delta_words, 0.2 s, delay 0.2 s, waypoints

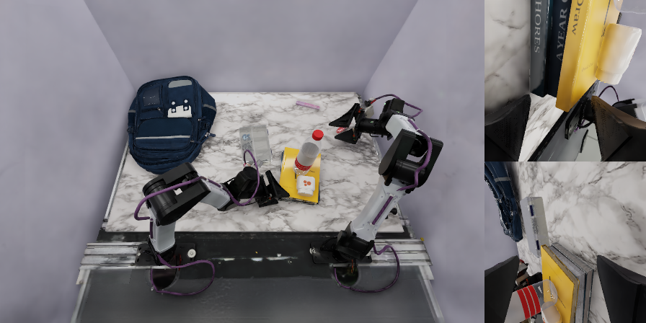R 388 744 575, -71 46 52, 51 86 -6, 89. L 146 813 309, 85 46 27, 46 -88 6, 68. Camera 853, 0 87 49, 100 0 0

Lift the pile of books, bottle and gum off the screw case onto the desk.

R left 10 down 6 near 10 tipnear 5 tipleft 3 open 1 L left 61 up 20 near 16 tipnear 4 ccw 2 tipleft 2 open 2
